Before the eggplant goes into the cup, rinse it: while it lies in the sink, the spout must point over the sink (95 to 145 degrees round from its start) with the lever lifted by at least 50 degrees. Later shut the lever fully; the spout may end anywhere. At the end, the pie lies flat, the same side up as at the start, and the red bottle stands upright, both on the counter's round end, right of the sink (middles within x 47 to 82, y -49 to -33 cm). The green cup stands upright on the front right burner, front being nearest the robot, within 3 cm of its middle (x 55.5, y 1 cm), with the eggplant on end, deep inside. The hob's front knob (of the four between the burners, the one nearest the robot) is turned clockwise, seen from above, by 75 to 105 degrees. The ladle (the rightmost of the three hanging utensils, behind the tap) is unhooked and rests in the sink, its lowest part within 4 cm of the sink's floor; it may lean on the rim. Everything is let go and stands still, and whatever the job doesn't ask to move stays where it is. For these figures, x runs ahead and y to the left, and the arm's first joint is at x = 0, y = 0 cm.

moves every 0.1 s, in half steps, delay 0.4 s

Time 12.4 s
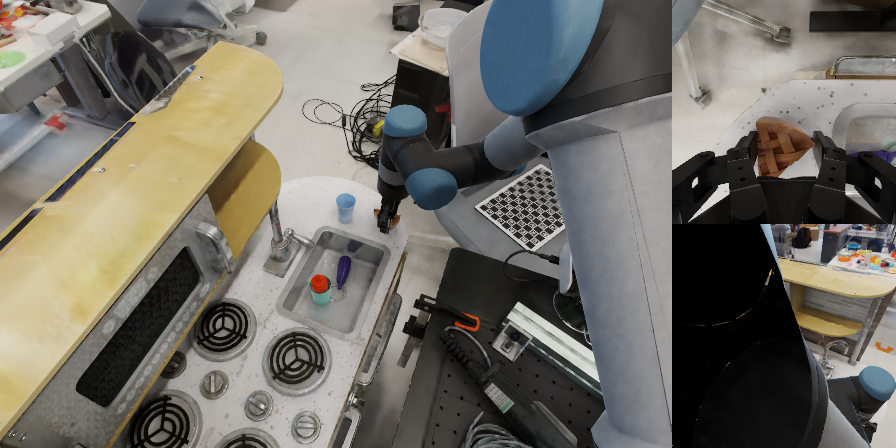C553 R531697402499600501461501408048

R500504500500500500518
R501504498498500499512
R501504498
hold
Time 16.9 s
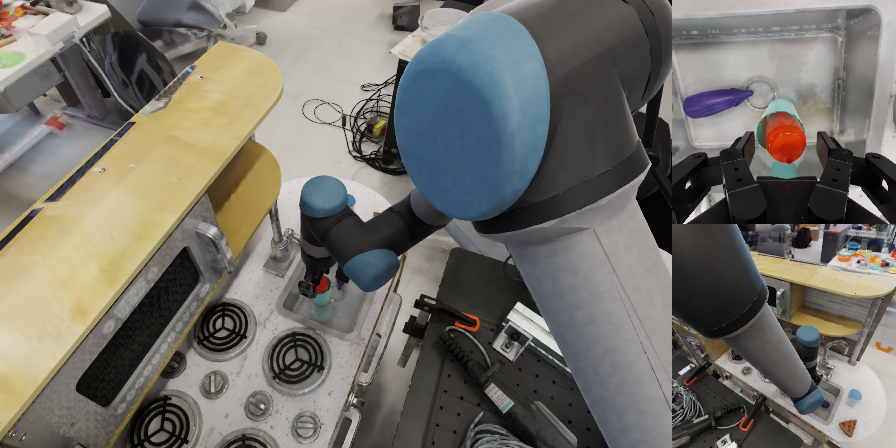C553 R490699362493600504457500410048

R500470500500500500466
R500444500
R500406500
R500392500
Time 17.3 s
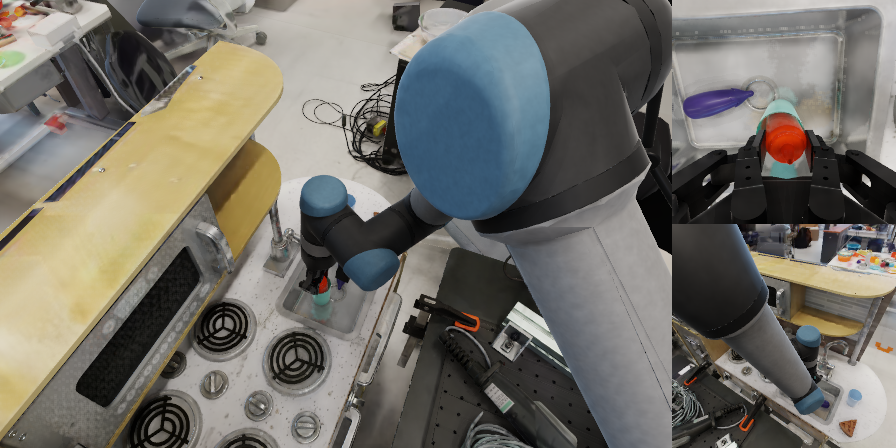C553 R490699363493600504457500410034

R500400500
R500422500
R501460498
R502482499
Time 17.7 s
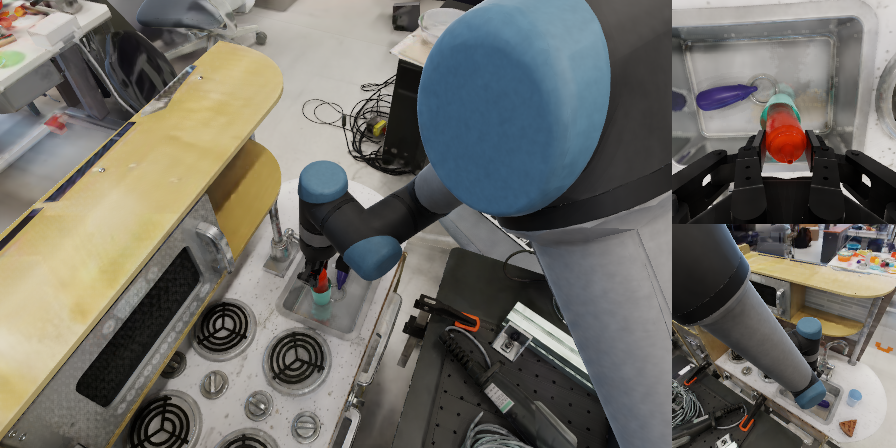C553 R490688362493600504457500410034

hold
hold
hold
hold
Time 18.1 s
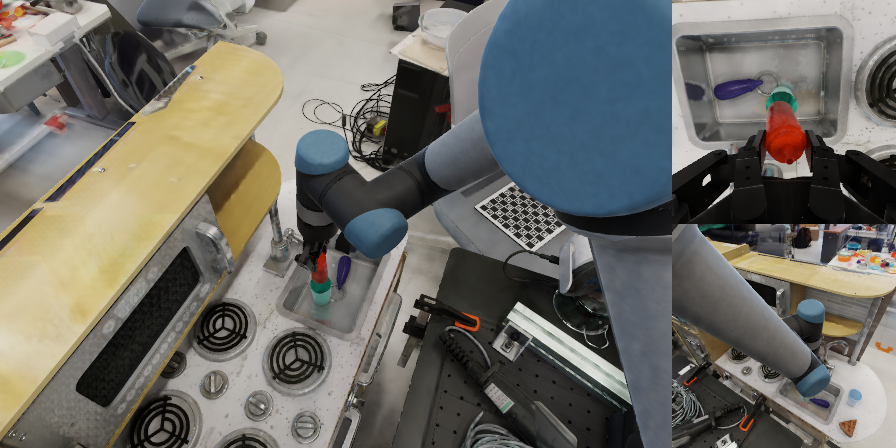C553 R490676363493600504457501410034

R516498519
R531498539
R558496576
R574494596
R589492617
R592492620
R588496627
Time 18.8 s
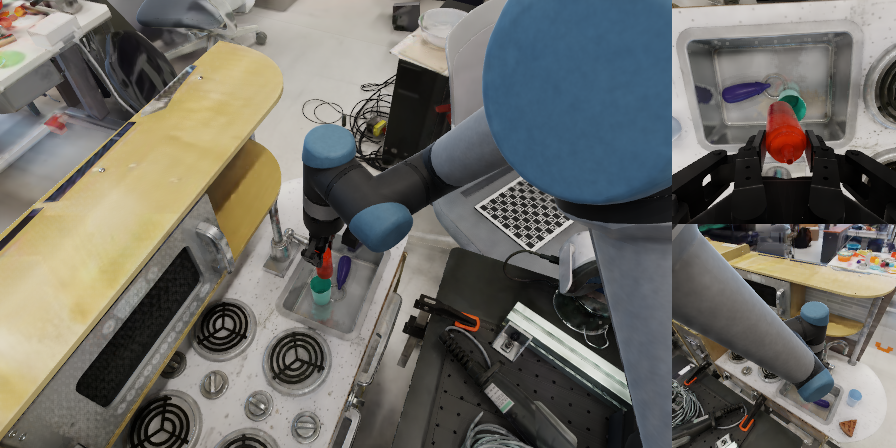C553 R493676365493600504457500410034

R583498630
R565504637
R550506640
R531516622
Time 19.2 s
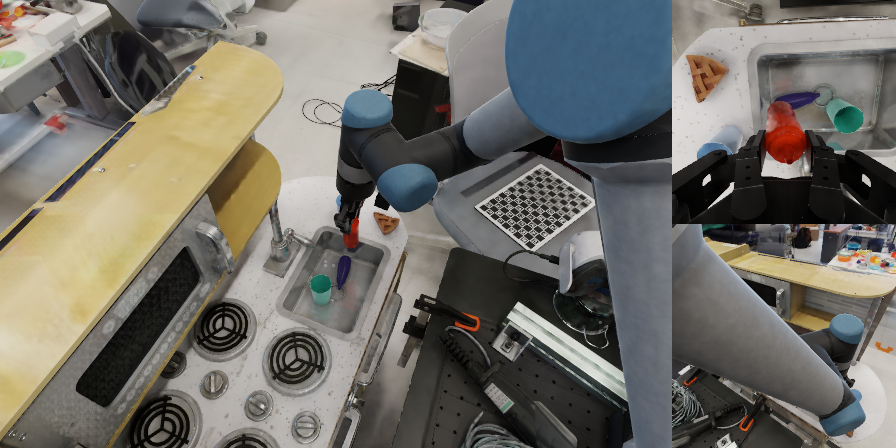C553 R509674387493600504457501410034

R523524599
R512540557
R506548531
R503544505
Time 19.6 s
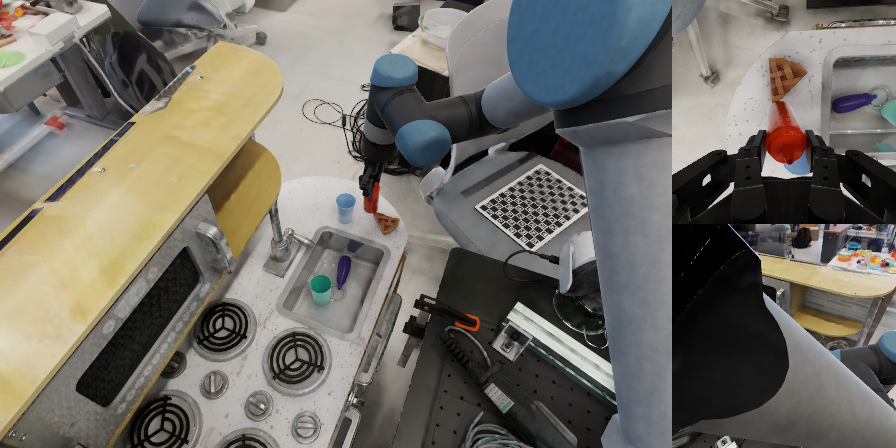C553 R520674411493600504457501410034

R501532502
R502518501
R502510501
R500504500500500500524
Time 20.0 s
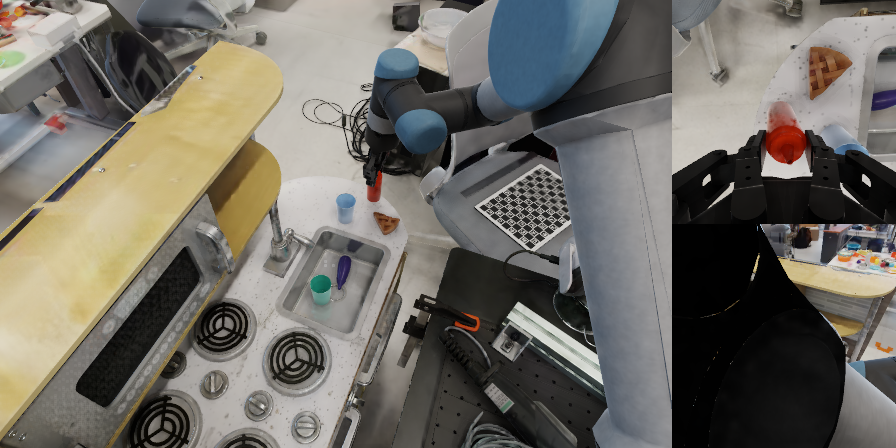C553 R523679422493600504457501410034

R500504500500500500524
R500504500500500500524
R500504500498500499517
hold
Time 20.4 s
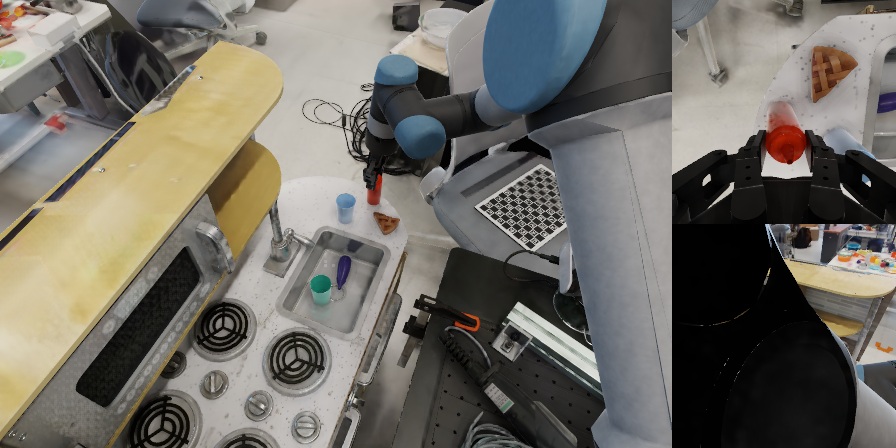C553 R523682422493600504457501410034

hold
hold
hold
hold
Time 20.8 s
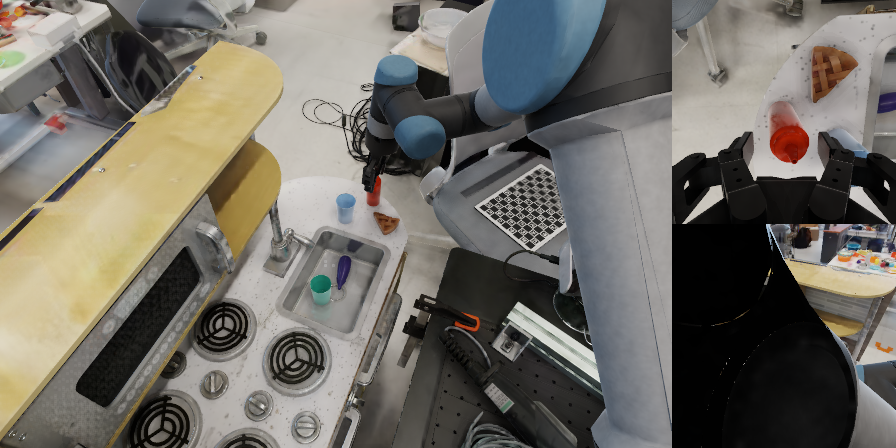C553 R523682422493600504457500410058

R500476500
R500450500
R498428493
R494422484
R482450452
R469478423501500498500
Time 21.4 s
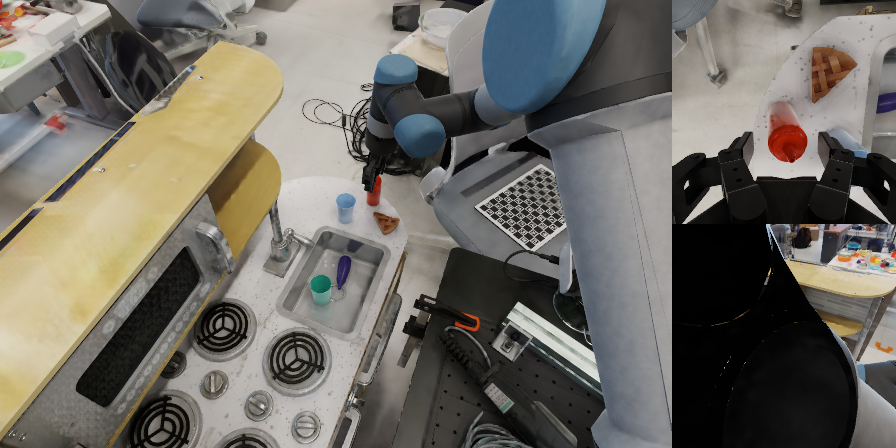C553 R523680422493600503457500410058

R455510382499500496512
R447514364498500493512
R440522352498500493511
R438522353
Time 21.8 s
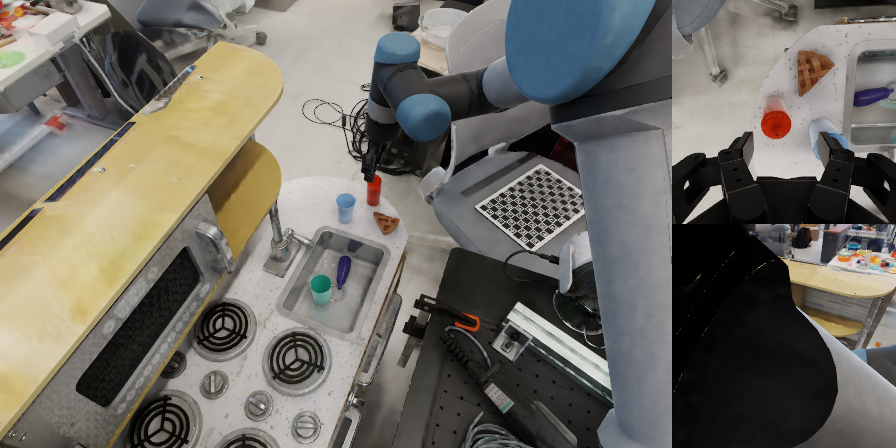C553 R521671417494600503457500410058

R431534363499500496500
R426544375
R424556399
R426562412
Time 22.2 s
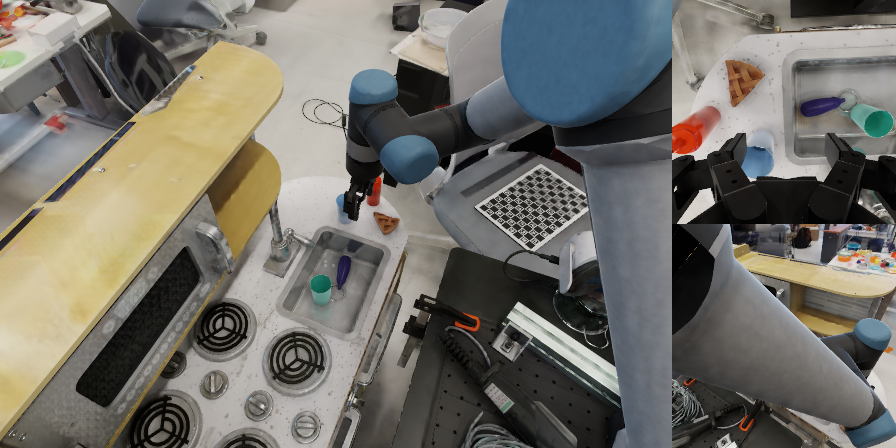C553 R513674395497600501457500410070

R439554440
R455540459
R478520482
R490508491
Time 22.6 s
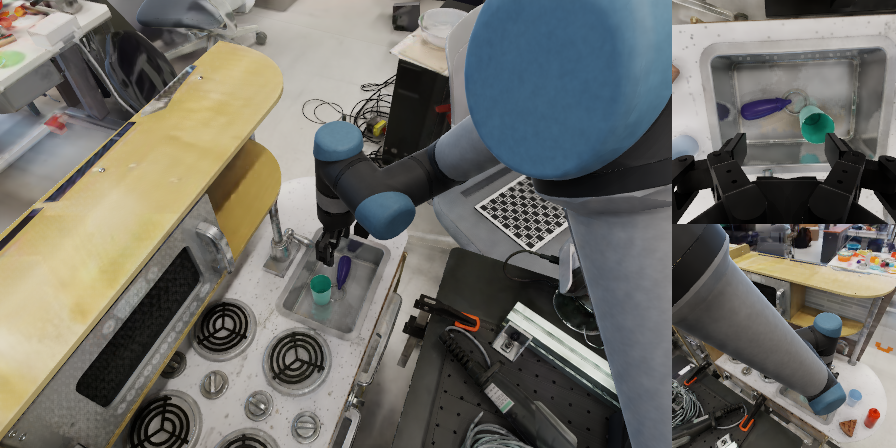C553 R499683370499600501457500410070

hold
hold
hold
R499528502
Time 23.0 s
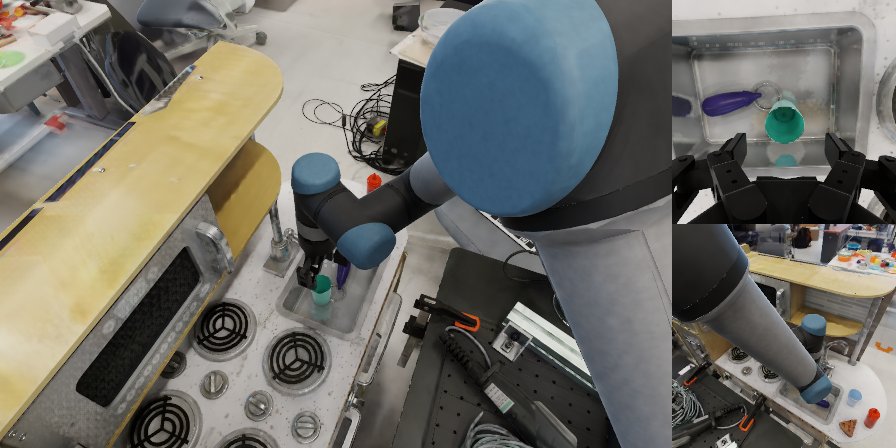C553 R491690363499600501457500410070

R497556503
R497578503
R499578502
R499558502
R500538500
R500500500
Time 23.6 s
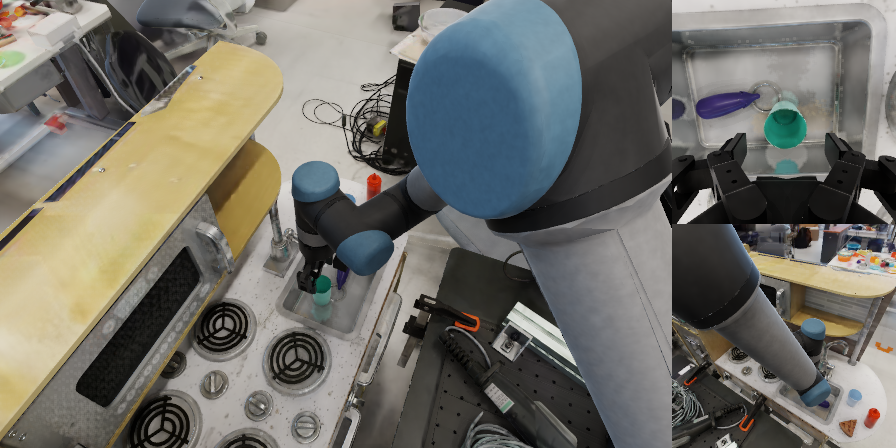C553 R491696364499600501457500410070

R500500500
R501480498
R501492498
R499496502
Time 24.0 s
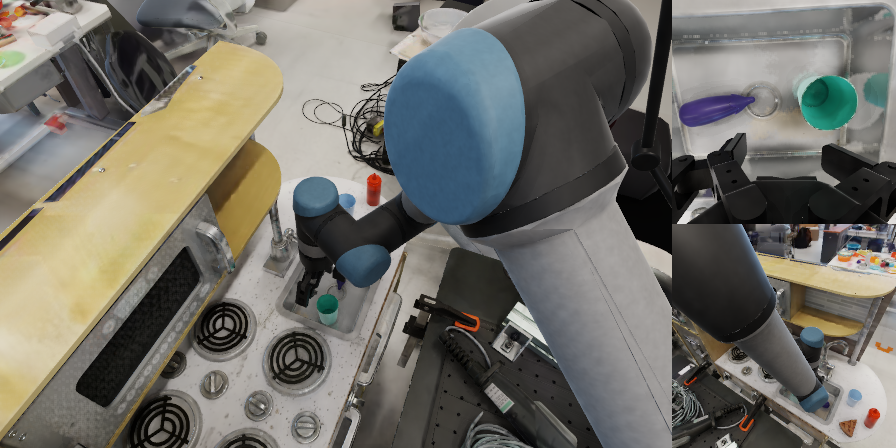C553 R491705363499600501457500410070

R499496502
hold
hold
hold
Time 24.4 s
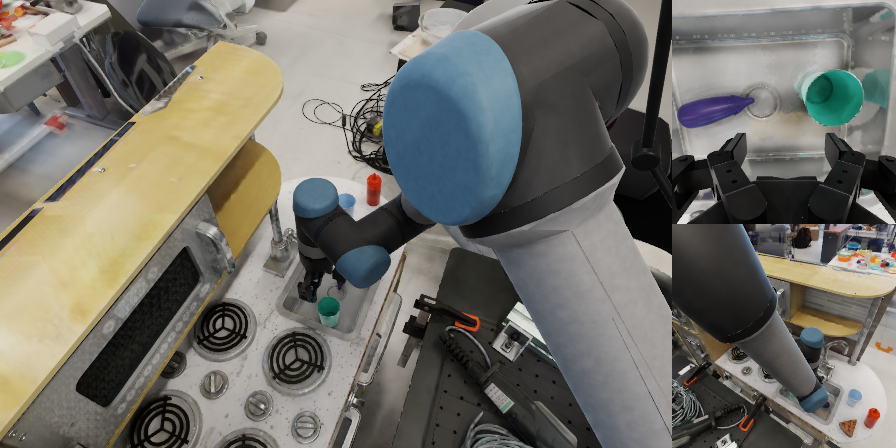C553 R491704363499600501457500410070

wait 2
R500474500
R500448500
R504440493498516499500
R506454485498532499500
R510472472497558497500
R511480466497574497500
R513486460495586497500
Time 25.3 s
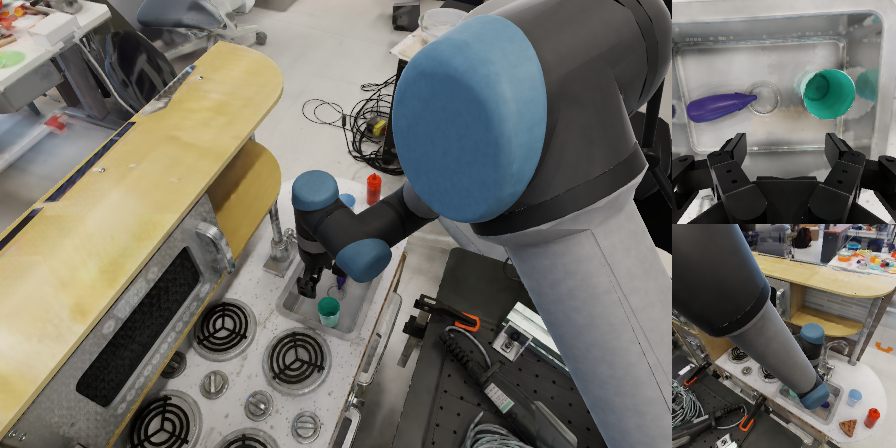C553 R491700363499600501457500410070

R515486460495588497500
R513486460493584496500
R513486460495582497500
R509488467496562499500
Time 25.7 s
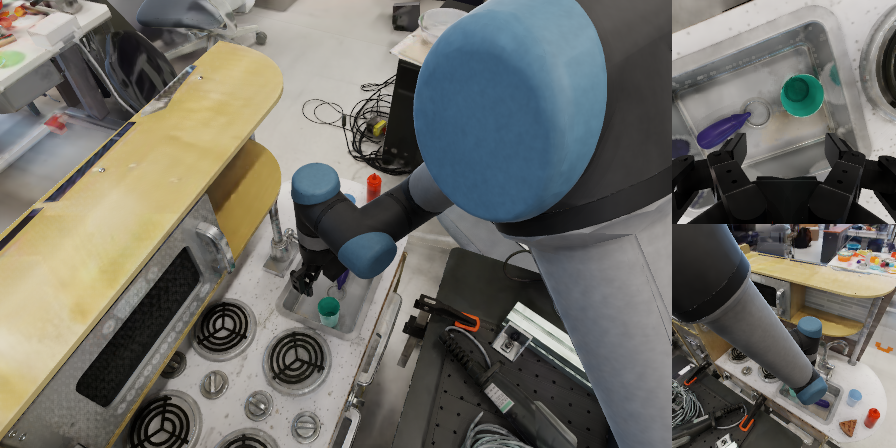C553 R492693360500600499432500427070

R507492475496548499500
R503496488498522499500
R502500494498510499500
hold
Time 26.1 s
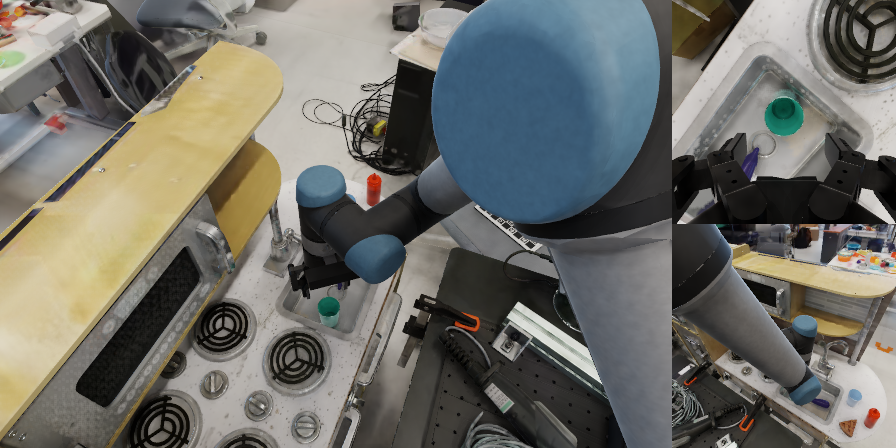C553 R495690352501600495403500477070

hold
hold
hold
R500530500
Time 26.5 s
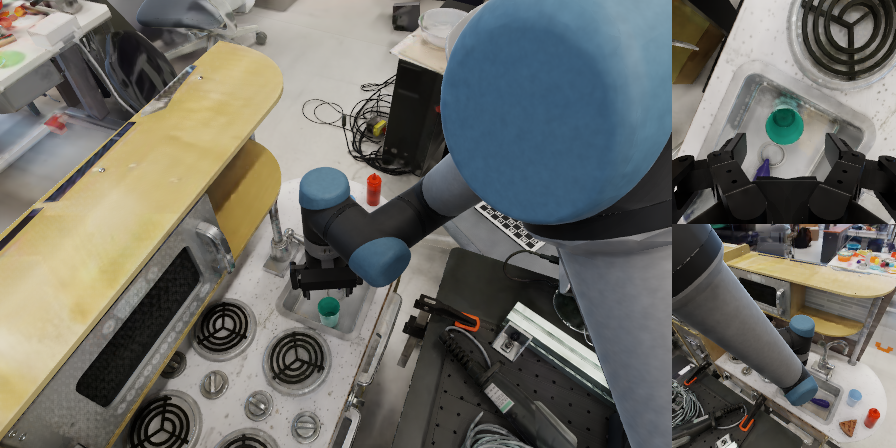C553 R496689350501600494400500492070

R501558502
R501582502
R502584501
R500566500
R500544500
R500520500
R501510498
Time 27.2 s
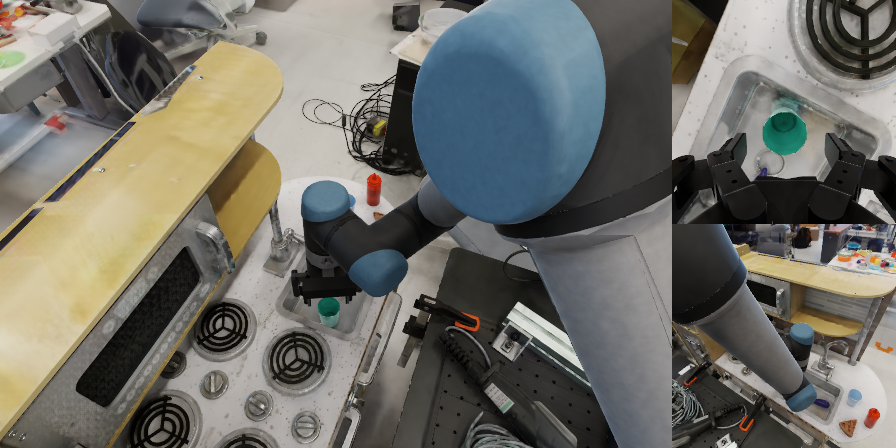C553 R496697350501600494400500492070

R501504498500500500460
R501502498500500500460
R502502499500500500460
R502500499501500498460
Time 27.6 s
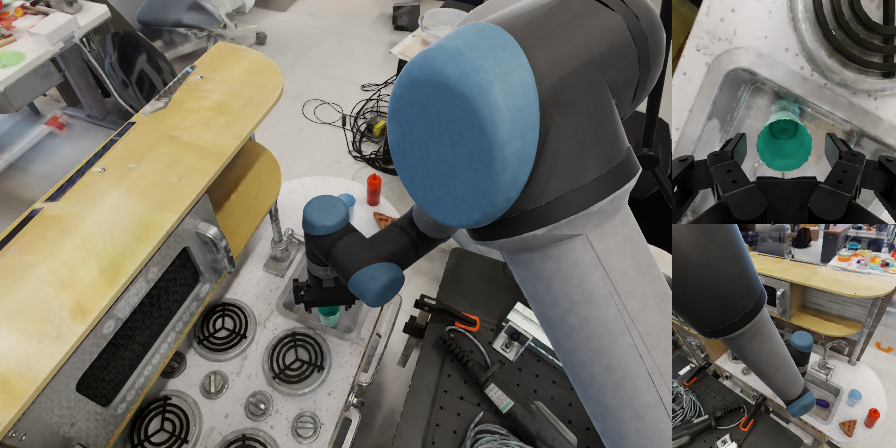C553 R496706350501600494400500492070

R501500498501500498460
R501498498500500500460
R500470500500500500460
R500440500
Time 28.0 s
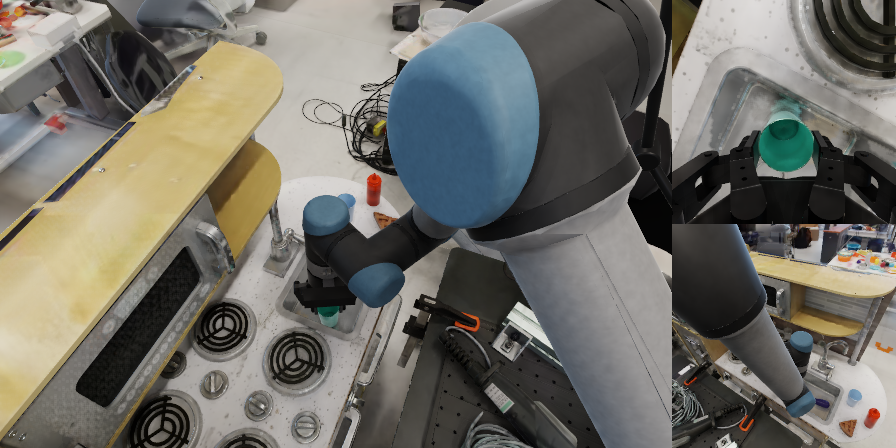C553 R496706350500600494400500492044

R498398499
R497380495
R492390490
R488418484
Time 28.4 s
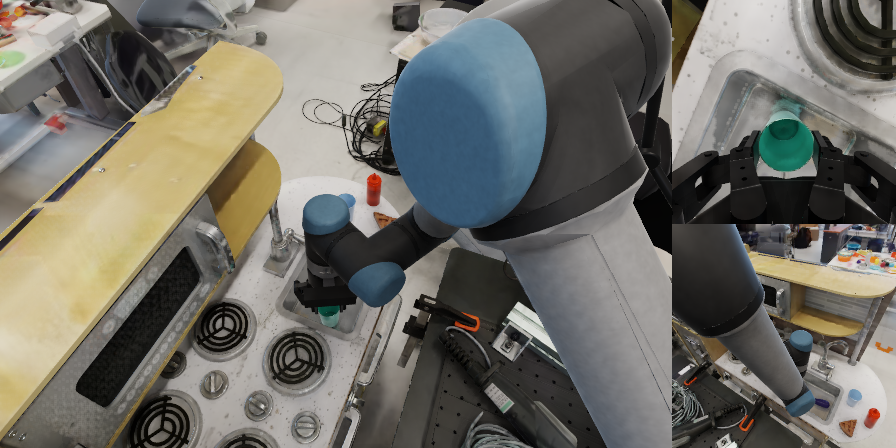C553 R496703350501600494400500492044

R491460487
R496484493
hold
hold
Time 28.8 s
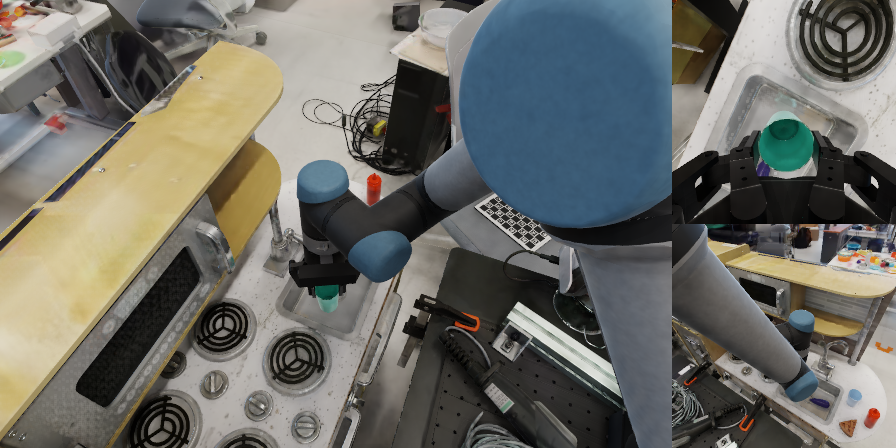C553 R496684349501600494400501492044

R496500484500488500490
R491500473500476500490
R482498452500456500490
R476496442500446500490
R473494433500438500490
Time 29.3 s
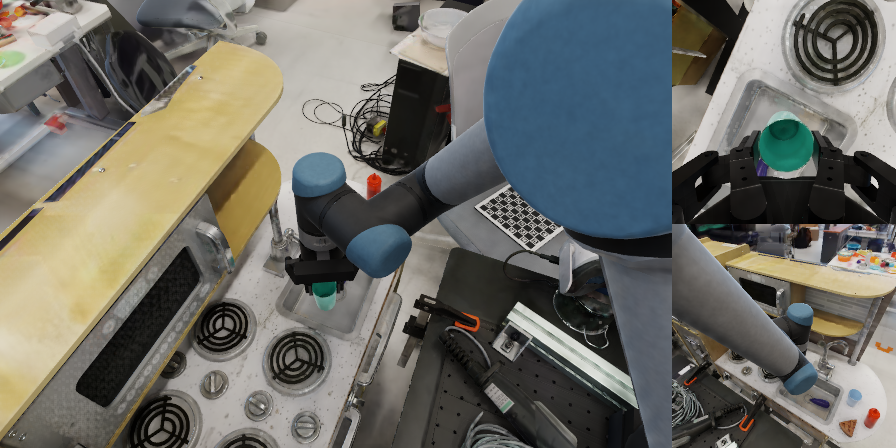C553 R495680348501600494400501492044

R474494433500436500490
R475494431500436500490
R473494431500436500490
R473494431500436500490
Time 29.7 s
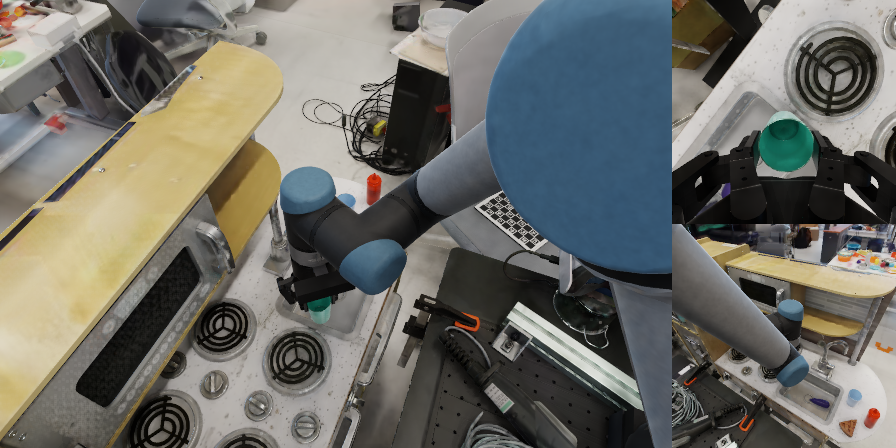C553 R491680340503600495406501466044

R473494431500436500490
R479500440500444500490
R480506449500454500490
R489522470500472500490
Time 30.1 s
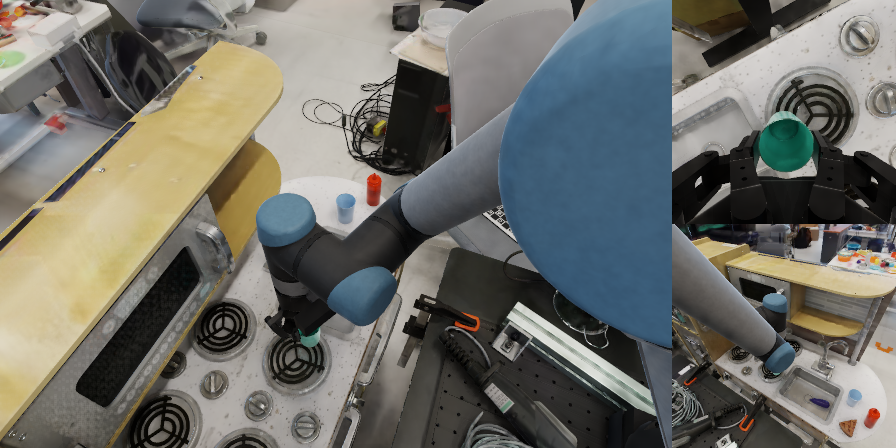C553 R487679329504600496424500436044

R494534482500484500490
R499534496
R501526498
R502516501
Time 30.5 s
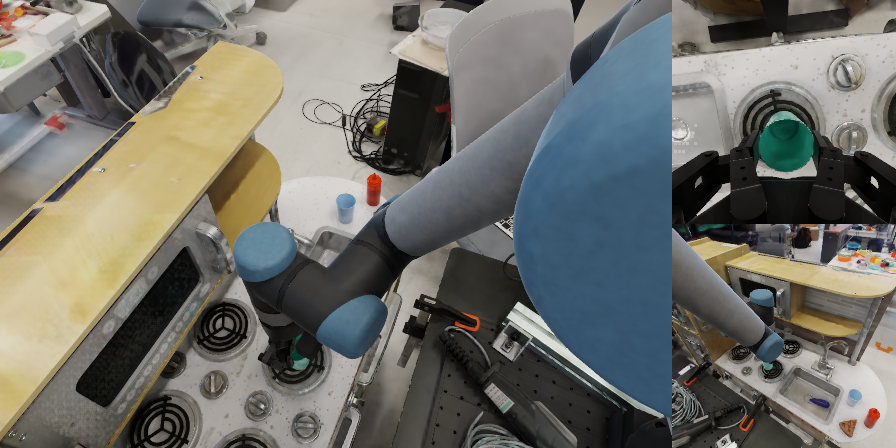C553 R482679317505600497453500412044

R502510501
R500504500501500498526
R502504501501500498526
R502504501501500498526
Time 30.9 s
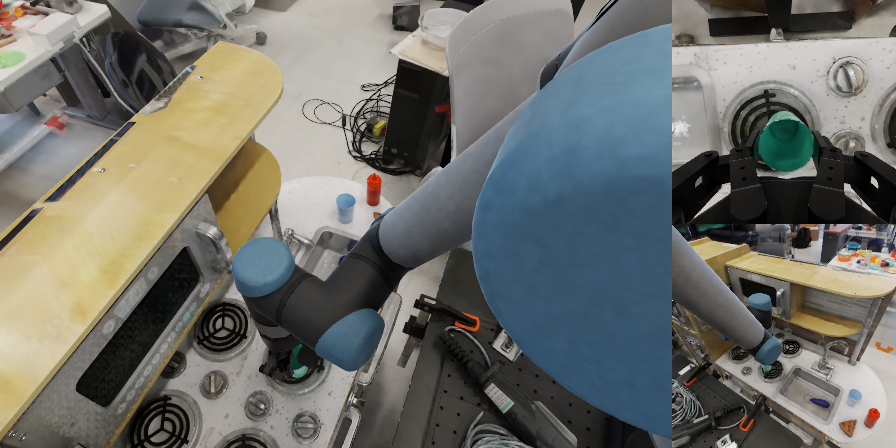C553 R482684316505600498457500410044

R502504501498500499520
R500502500498500499506
hold
hold
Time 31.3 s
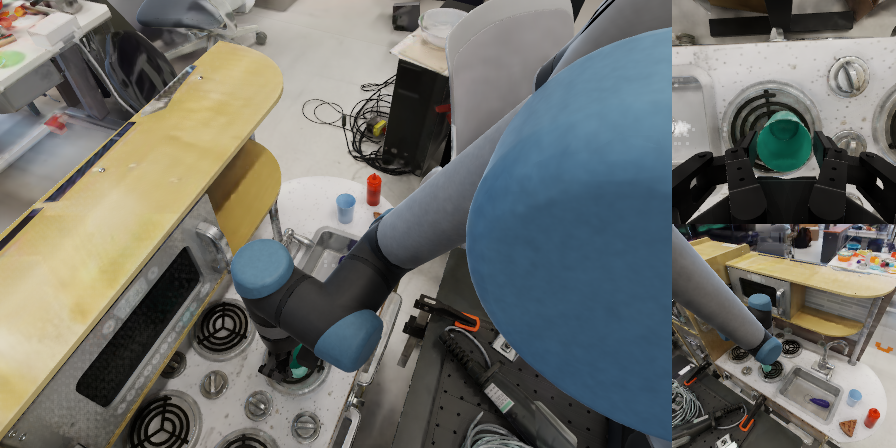C553 R482684316506600498457501410057

hold
R500474500
R500446500
R492434508507504504492
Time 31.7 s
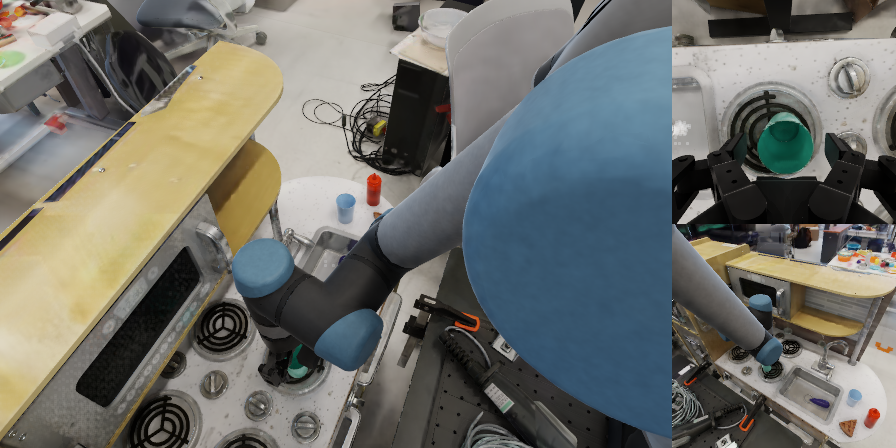C553 R482684316506600497457500410070

R485442519514506510492
R466472541531514523472
R456492556542518530480
R444516570551524534469
R441524573551524534485
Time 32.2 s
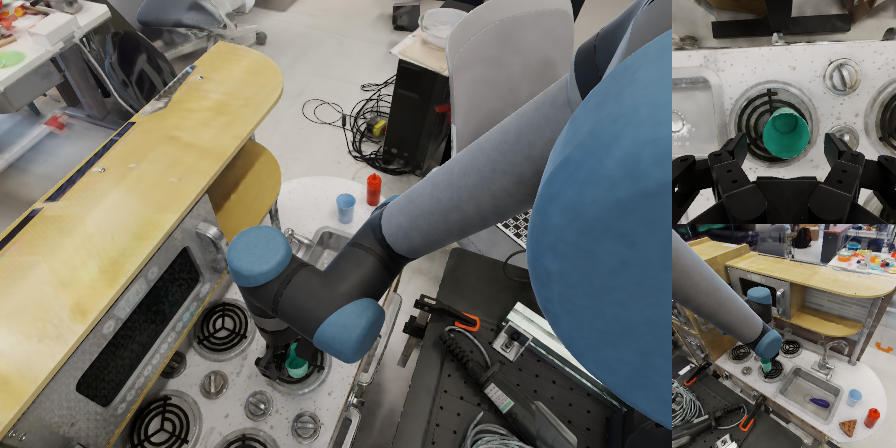C553 R481676316505600499456501410065

R438536577549522534489
R438542579547522533500
R436542584543518532500
R432536592541518532500
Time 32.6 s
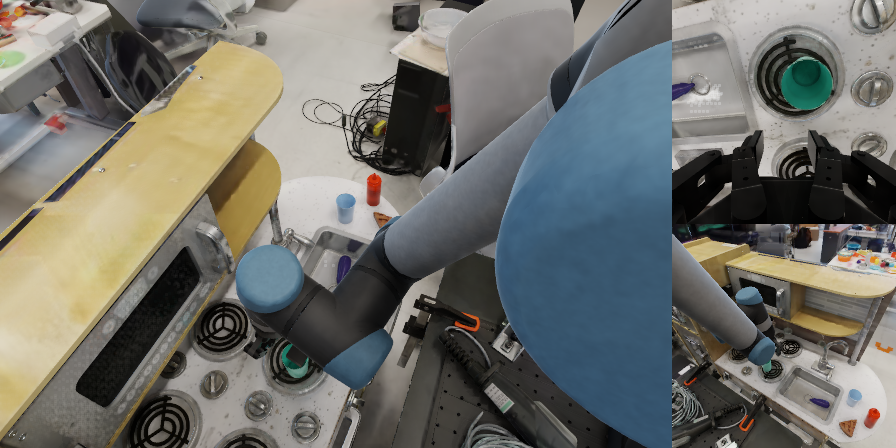C553 R473675327488596526444515418035

R434522598532510534500
R438512601528506536500
R459490592517496538500
R474478582511490536500
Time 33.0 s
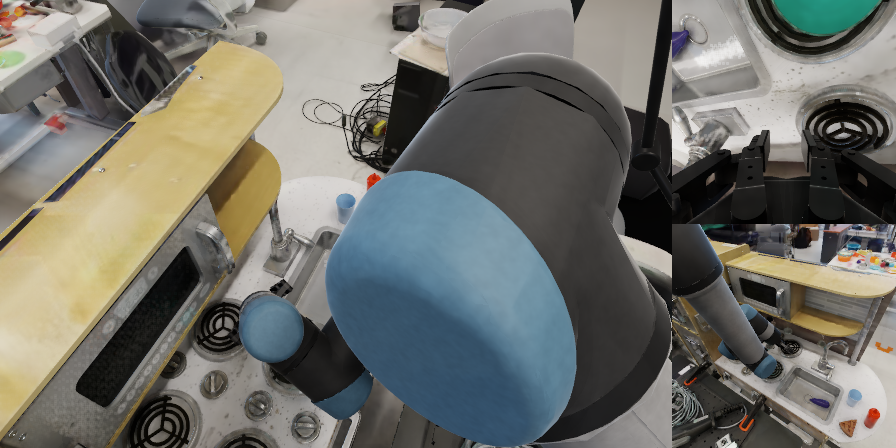C553 R461682342475580554430524432030

R491462572505484536500
R494456569503480536500
R500460556500482531500
R499468543500484523500
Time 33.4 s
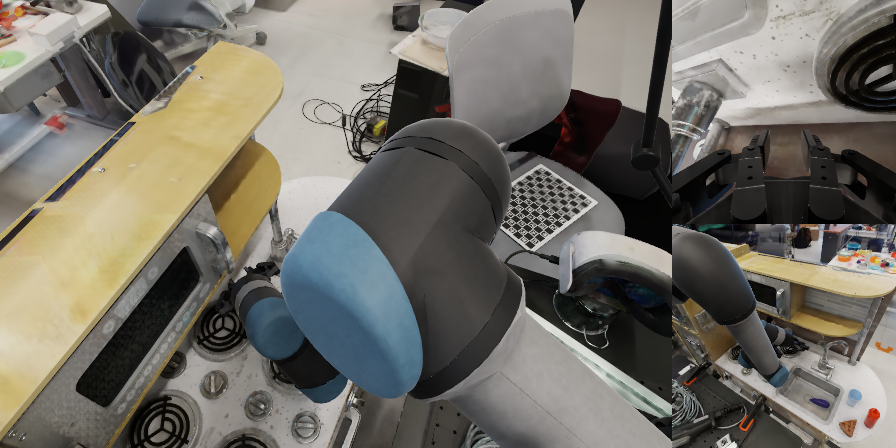C553 R451683359460563566424517437030

R500486523499492512500
R501494511
hold
hold
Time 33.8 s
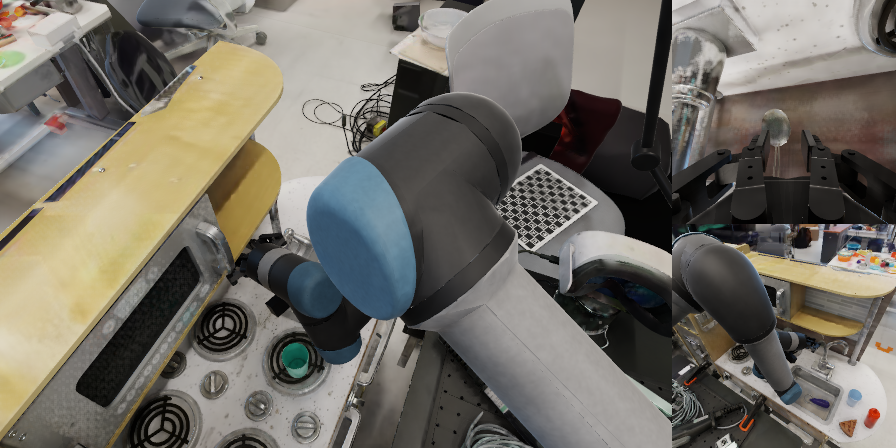C553 R450676371440551562429503429030

hold
R494494509505500505500
R486490515510500511500
R480486520513500514500
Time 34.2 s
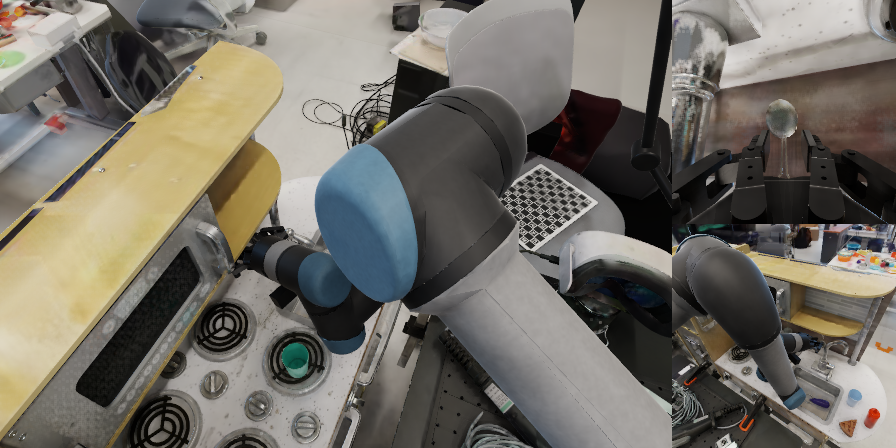C553 R450675373437549560431500428030

R482488520513502514500
R488492513508502508500
R495498505
R501500498500500500470
R501498498500498500470
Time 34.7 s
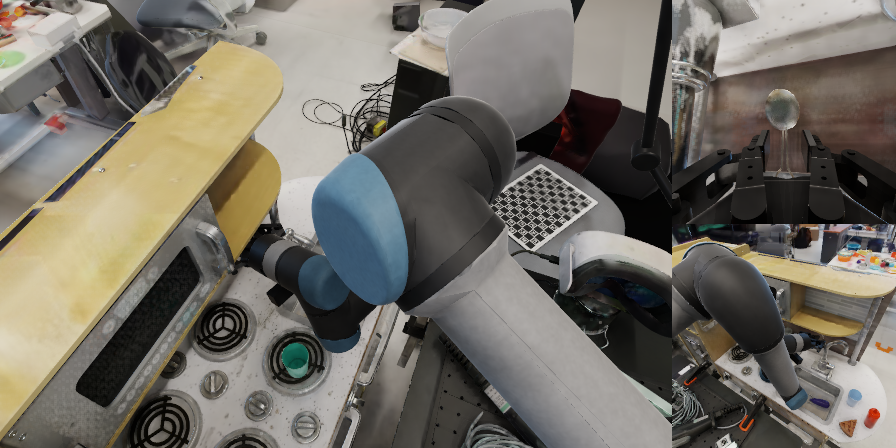C553 R448673375434542562431500428030

R500498500500498500472
R498498499500500500487
R500490500500500500492
R500482500500500500492
